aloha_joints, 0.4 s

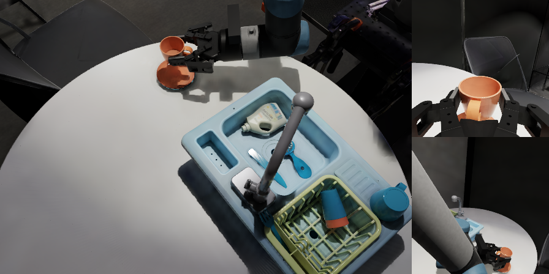R joints -216 -56 117 -52 96 -179, 597 -297 87, 74 -66 -15, -67 -74 0, 53. Camera 925 178 753, -30 -34 -89, -75 67 0
[-3.767, -0.975, 2.036, -0.912, 1.676, -3.125, 0.62]

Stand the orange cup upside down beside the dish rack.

[-3.764, -0.983, 2.036, -0.907, 1.678, -3.125, 0.15]
